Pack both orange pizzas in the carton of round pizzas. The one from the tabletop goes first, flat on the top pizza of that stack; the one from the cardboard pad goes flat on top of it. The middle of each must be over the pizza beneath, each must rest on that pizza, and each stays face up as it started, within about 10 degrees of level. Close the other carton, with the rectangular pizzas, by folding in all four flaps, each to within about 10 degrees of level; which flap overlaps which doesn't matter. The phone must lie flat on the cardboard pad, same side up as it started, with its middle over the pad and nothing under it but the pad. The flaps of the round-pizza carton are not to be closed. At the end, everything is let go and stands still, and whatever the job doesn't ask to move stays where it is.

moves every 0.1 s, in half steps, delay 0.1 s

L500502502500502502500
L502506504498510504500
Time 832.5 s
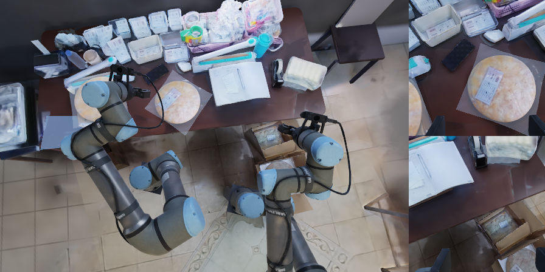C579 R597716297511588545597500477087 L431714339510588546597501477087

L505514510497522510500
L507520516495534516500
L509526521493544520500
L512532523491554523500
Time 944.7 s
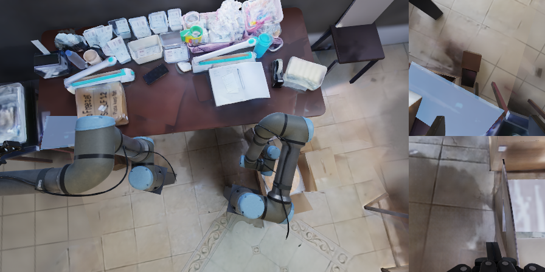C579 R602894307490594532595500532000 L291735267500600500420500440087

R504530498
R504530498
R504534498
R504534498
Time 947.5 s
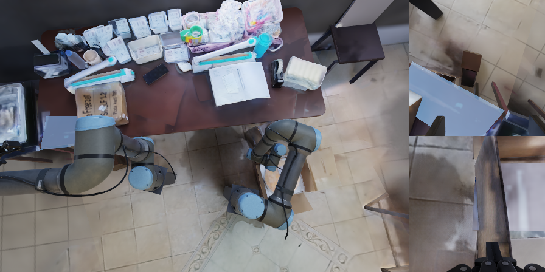C579 R621914313490595530595500532000 L291735267500600500420500440087

R527504508
R529508508
R531508510
R531510508
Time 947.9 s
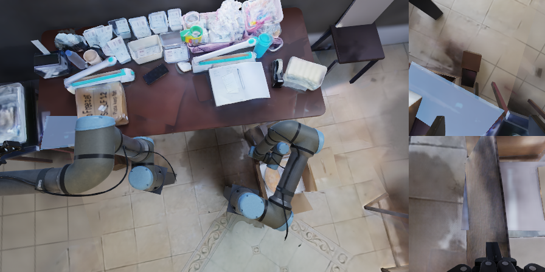C579 R626915315490595529595500532000 L291735267500600500420500440087

R524508506
R522512507498500500500
R522516505
R526518504
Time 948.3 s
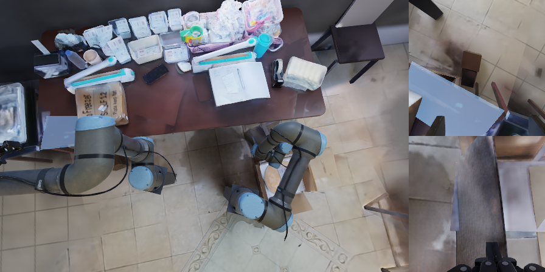C579 R631917317490595529595500532000 L291735267500600500420500440087

R526518504498500500500
R520516503
R518520503
R518524501498500500500
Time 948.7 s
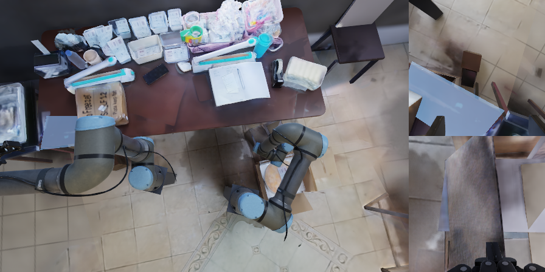C579 R635920318491596528595500532000 L291735267500600500420500440087

R520528503
R520528503496500498500
R516522501
R514524499
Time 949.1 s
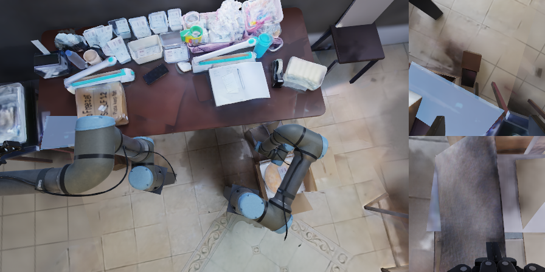C579 R639924319492596526595500532000 L291735267500600500420500440087

R512528499
R516534499
R514532501
R512526499498500500500
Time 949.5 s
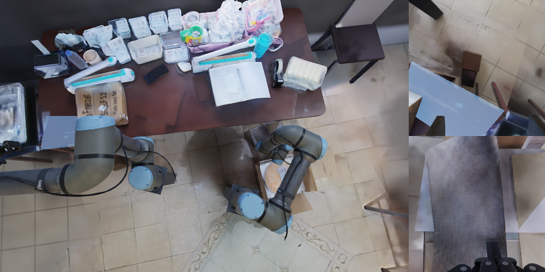C579 R642929320492596526595499532000 L291735267500600500420500440087

R508526499
R508530497496500500500
R508536497
R510536497
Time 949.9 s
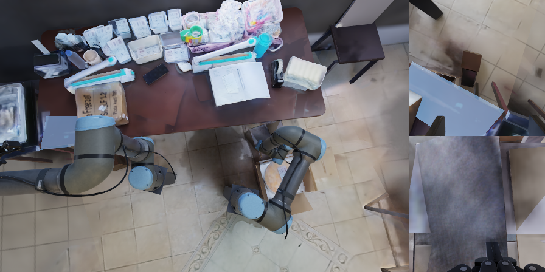C579 R643933321492596525595500532000 L291735267500600500420500440087

R508528497
R506526496
R502526496498500500500
R502528496
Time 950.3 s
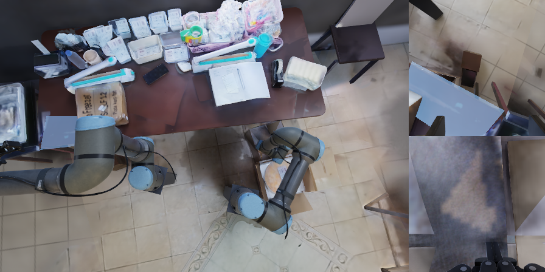C579 R645938321492597525595500532000 L291735267500600500420500440087

R502526496
R500524496498500500500
R500522496
R500520496
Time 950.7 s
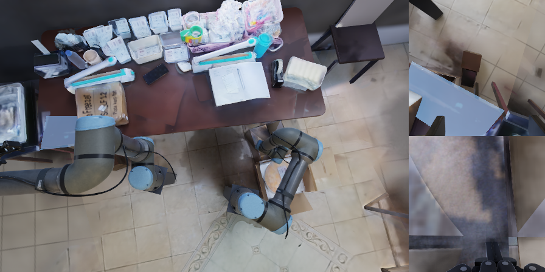C579 R645942321492597524595500532000 L291735267500600500420500440087

R498516496
R498498496
R498482496
R500470496
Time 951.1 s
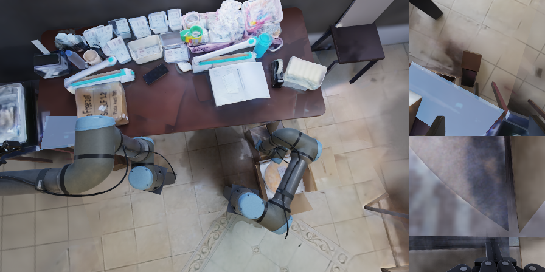C579 R645942321492597524595500532000 L291735267500600500420500440087

R500472498
R500482500
R500494500
hold
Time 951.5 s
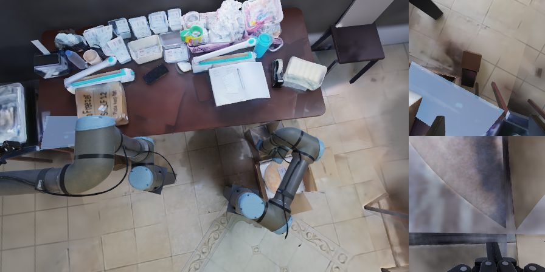C579 R645938321492597524595500532000 L291735267500600500420500440087

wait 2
R500490494
R499464482
R496424466504502502500
R493386448506502502500
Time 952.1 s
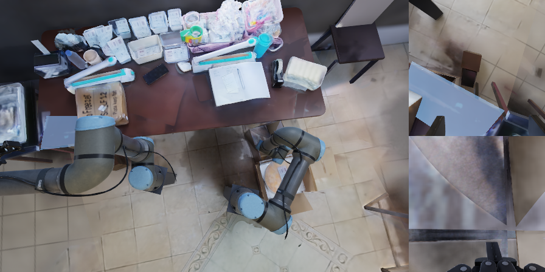C579 R644932318492597524595500532000 L291735267500600500420500440087

R484358431508504503500
R477340417510502503500
R468332408510504503500
R462334402510502503500
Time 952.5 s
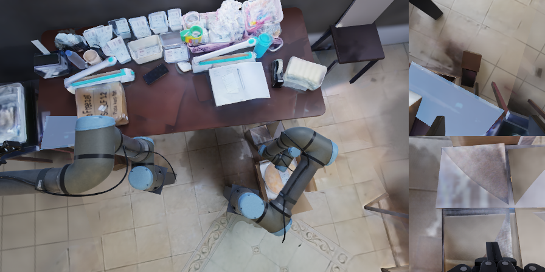C579 R640904303490595530595500530000 L291735267500600500420500440087

R458344403510502503500
R458366412510502501500
R463396430508502501500
R475436456
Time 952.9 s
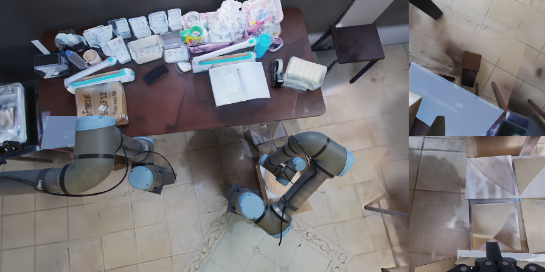C579 R633879287489593535596500529000 L291735267500600500420500440087

R489470481
R498492496
hold
hold
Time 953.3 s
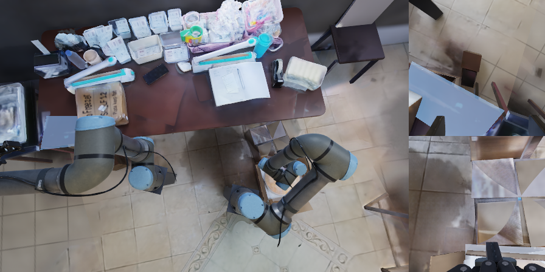C579 R631875285489593536596500529000 L291735267500600500420500440087

hold
L503506514502502500500
L512522557506508498500
L530546618510516493500
L558568679511524489500
L590588723515530485500
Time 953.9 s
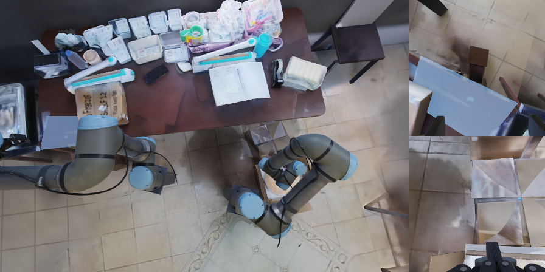C579 R631875285489593536596500529000 L296742285504600504415506447087

L632600750517534481500
L597568664511522487500
L625570662509524485500
L672582679509528481500
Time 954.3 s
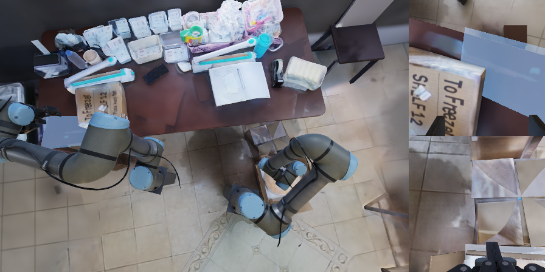C579 R631875285489593536596500529000 L315756320514598511409517463087

L654572656507526482500
L673570633505524482500
L713576631505528478500
L690564612505524482500
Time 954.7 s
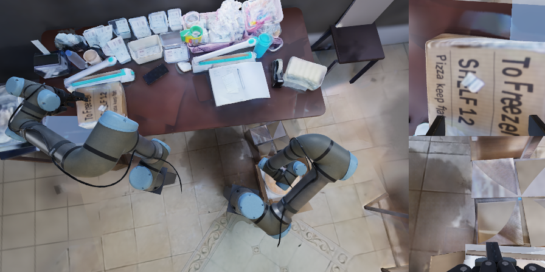C579 R631875285489593536596500529000 L352772351530595511407532482087

L684558580501524482500
L707560565499524480500
L769574567498532474500
L725558534497524480500
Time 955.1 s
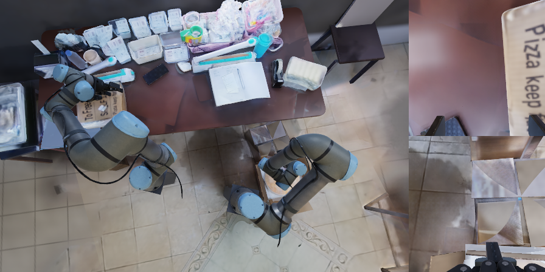C579 R631875285489593536596500529000 L391783364544590505410544497087

L669544513497520486500
L604526503497512492500
L546512501498506496500
L512504499
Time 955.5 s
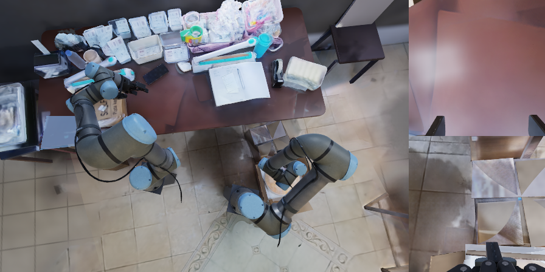C579 R631875285489593536596500529000 L414789366550587500413549504087

hold
hold
hold
L497510516504510506500
L492534563511540521500
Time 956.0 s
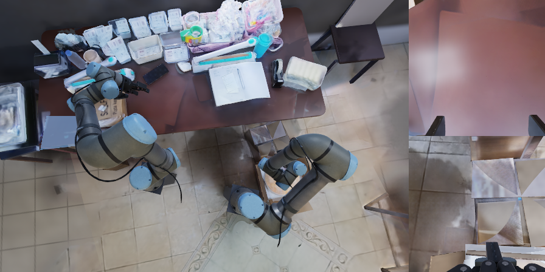C579 R631875285489593536596500529000 L414789366549587499413549505087

L492564627521576543500
L508586682528602556500
L535592706530608560500
L554580691525594552500
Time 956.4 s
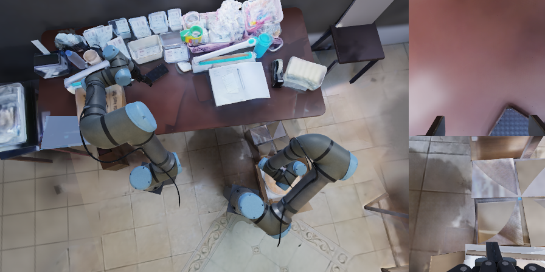C579 R631875285489593536596500529000 L415803396517598495421516560087

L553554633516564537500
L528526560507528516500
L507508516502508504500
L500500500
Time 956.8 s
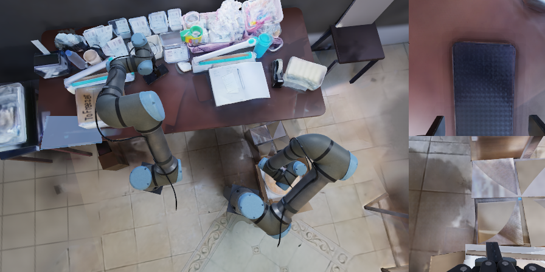C579 R631875285489593536596500529000 L422810412500600500440500580087

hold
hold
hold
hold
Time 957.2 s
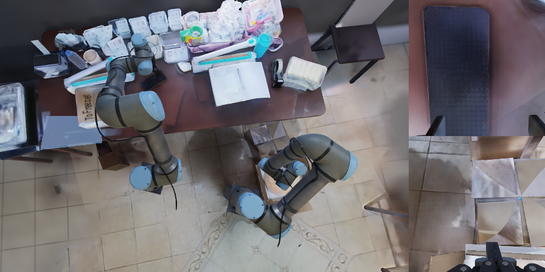C579 R631875285489593536596500529000 L422810412500600500440500580087

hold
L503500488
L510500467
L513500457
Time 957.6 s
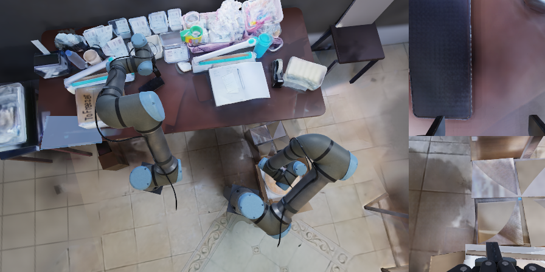C579 R631875285489593536596500529000 L422810410500600500440500580087

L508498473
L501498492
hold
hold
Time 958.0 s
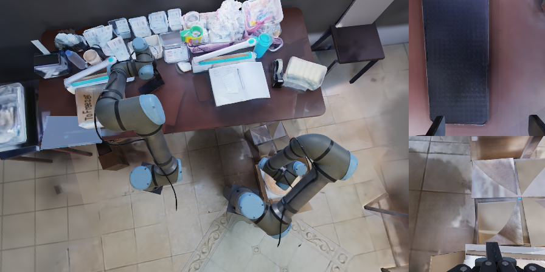C579 R631875285489593536596500529000 L423810406500600500440500580087

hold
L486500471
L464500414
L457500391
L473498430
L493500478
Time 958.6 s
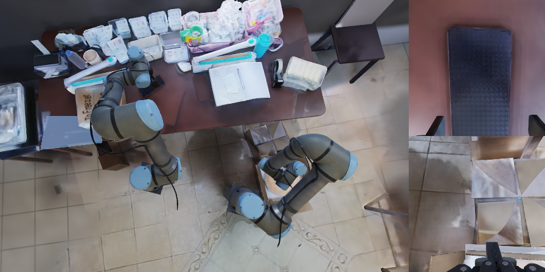C579 R631875285489593536596500529000 L418809392500600500440500580087

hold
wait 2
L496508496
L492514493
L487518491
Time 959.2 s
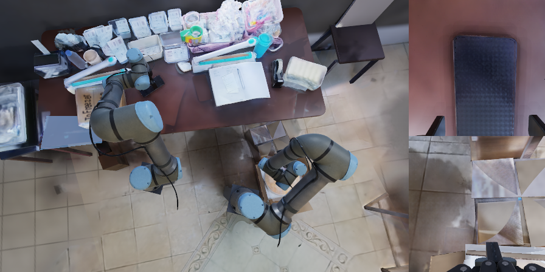C579 R631875285489593536596500529000 L417810391500600500440500580087

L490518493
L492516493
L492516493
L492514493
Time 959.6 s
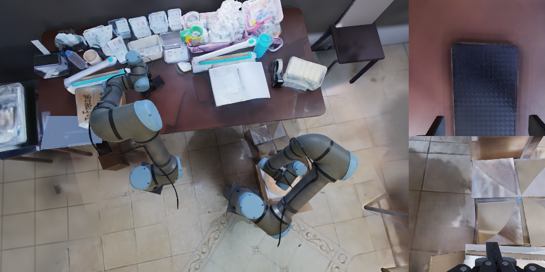C579 R631875285489593536596500529000 L415813390500600500440500580087

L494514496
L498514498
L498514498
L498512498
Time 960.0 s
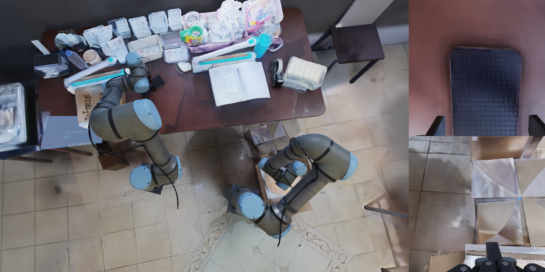C579 R631875285489593536596500529000 L415815389500600500440500580087

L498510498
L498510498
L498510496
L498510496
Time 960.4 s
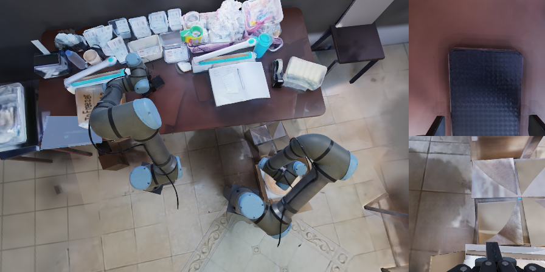C579 R631875285489593536596500529000 L414816389500600500440500580087

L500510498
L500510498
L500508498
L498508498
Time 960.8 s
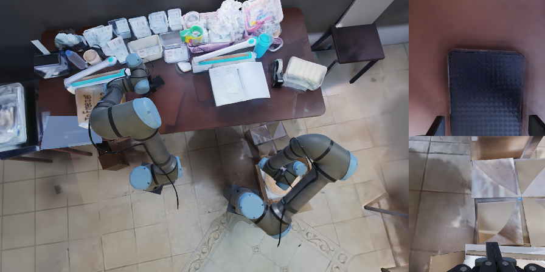C579 R631875285489593536596500529000 L414817389500600500440500580087

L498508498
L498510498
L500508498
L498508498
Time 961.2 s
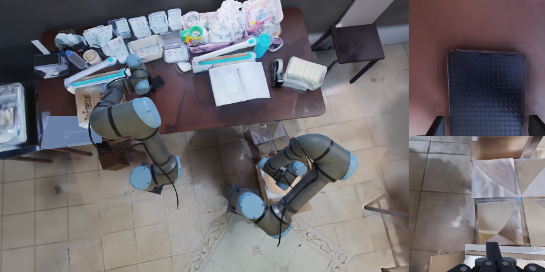C579 R631875285489593536596500529000 L414818389500600500440500580087

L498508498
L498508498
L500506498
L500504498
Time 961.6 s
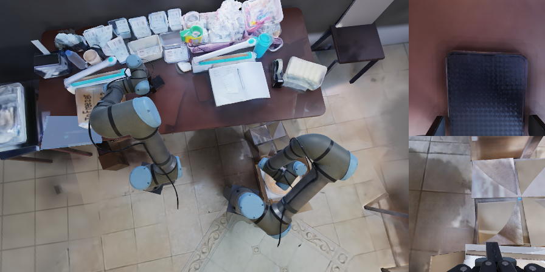C579 R631875285489593536596500529000 L414819389500600500440500580087

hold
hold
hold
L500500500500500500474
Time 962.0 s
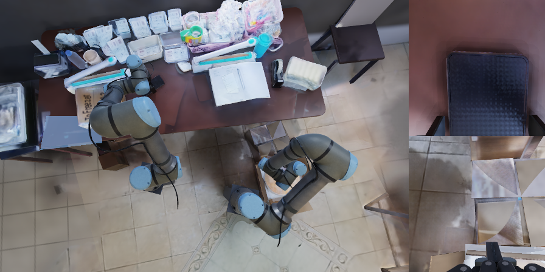C579 R631875285489593536596500529000 L414819389500600500440500580087

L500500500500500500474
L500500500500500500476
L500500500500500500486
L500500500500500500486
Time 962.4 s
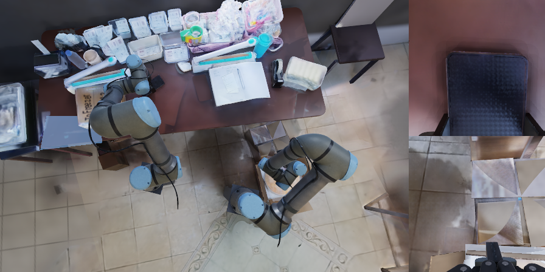C579 R631875285489593536596500529000 L414819389500600500440500580075

L500500500500500500486
hold
hold
L500486498
L502476496
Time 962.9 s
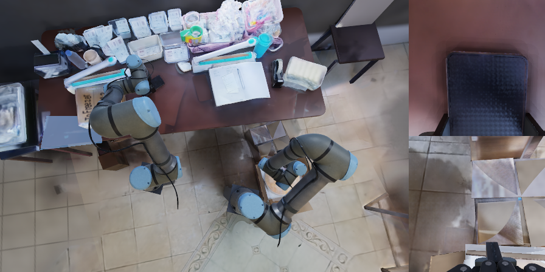C579 R631875285489593536596500529000 L414819388500600500440500580075

L500464498
L500464500
L500464496
L501466490
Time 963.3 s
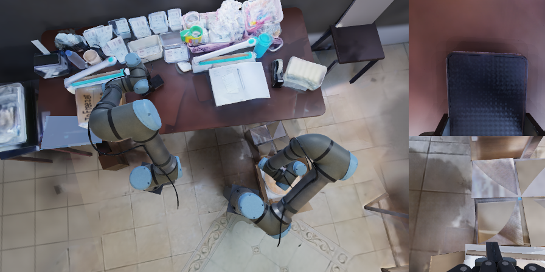C579 R631875285489593536596500529000 L414813388500600500440500580075

L501466488
L501468486
L501478492
L501478490
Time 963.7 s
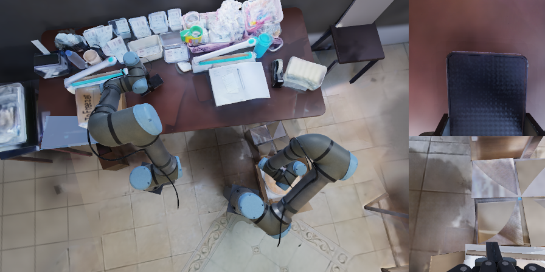C579 R631875285489593536596500529000 L414808385500600500440500580075

L501474490
L501466486
L501468486
L501478490
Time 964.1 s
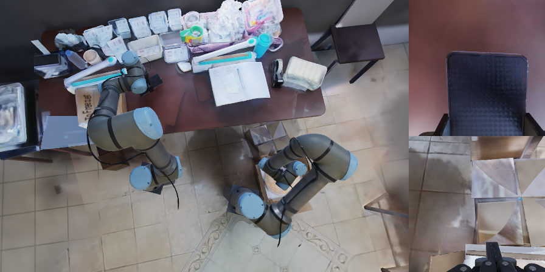C579 R631875285489593536596500529000 L414803383500600500440500580075

L501478492
L501476490
L501468486
L501468486
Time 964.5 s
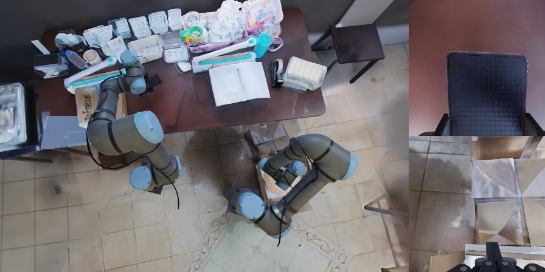C579 R631875285489593536596500529000 L415799381500600500440500580075

L501478492
L501478492
L501476488
L501466486
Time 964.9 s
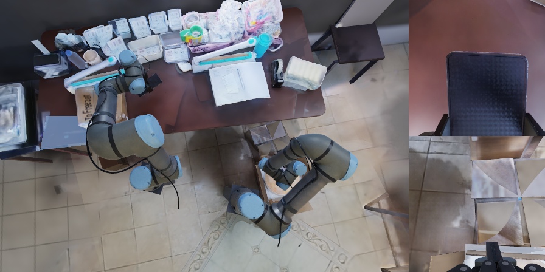C579 R631875285489593536596500529000 L415795379500600500440500580075

L503468486
L501478492
L500488496
hold
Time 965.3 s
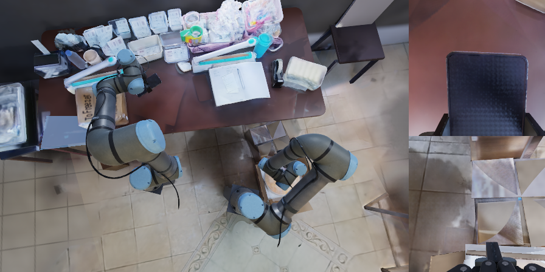C579 R631875285489593536596500529000 L415792378500600500440500580075

hold
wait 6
L480498499500496500490
L426494495498482502490
L351486484498466504490
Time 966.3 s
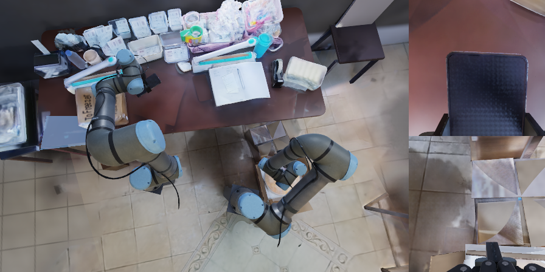C579 R631875285489593536596500529000 L411791377500600500437500578075

L289480463498450506490
L257478437497442508490
L254476414497438508490
L277476402494444506490
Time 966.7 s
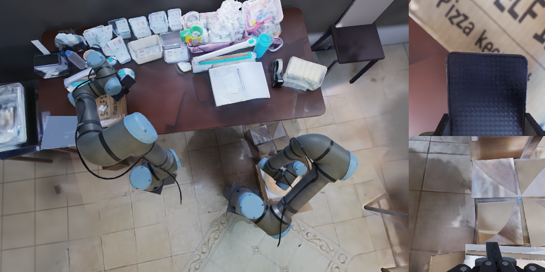C579 R631875285489593536596500529000 L369787367496600497414498552075

L322480405496454504490
L387486433498470502490
L452496469500486502490
L490496495
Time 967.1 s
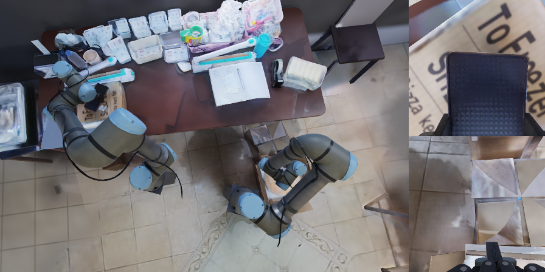C579 R631875285489593536596500529000 L345785353495600494405497531075

hold
hold
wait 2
L500510500
L500518500
